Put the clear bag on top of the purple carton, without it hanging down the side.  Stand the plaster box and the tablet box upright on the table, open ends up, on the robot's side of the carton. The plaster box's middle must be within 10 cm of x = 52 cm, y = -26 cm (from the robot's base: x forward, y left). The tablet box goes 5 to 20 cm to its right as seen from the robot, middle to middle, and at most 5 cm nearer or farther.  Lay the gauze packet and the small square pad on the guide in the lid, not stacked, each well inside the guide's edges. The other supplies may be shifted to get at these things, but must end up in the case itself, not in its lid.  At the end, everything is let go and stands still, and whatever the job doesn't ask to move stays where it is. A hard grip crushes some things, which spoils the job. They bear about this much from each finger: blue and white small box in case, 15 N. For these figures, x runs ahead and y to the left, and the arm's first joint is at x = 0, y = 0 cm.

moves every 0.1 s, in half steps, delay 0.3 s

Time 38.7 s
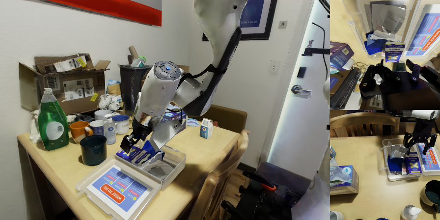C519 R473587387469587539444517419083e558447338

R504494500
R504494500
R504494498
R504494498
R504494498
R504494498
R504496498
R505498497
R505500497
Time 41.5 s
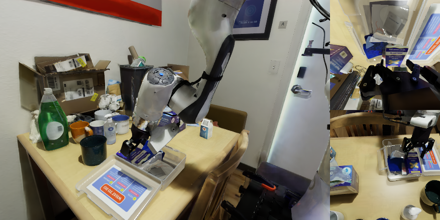C519 R473593389474589537444518419083e554451340

R474534511
R476530510
R478528509
R480524509
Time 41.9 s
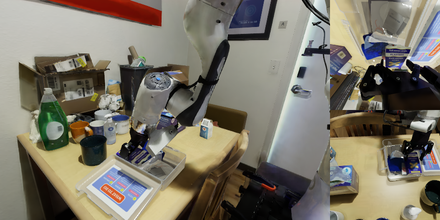C519 R472597390475589538445519419083e551453341

R480520509
R480518506
R480516506
R482516505
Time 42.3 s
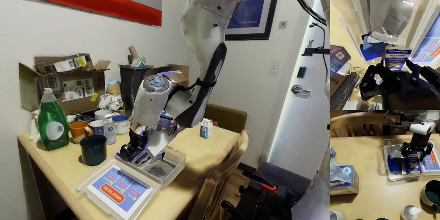C519 R471598391475589537445519419083e550454341

R482516505
R484516504
R488514504
R492508502
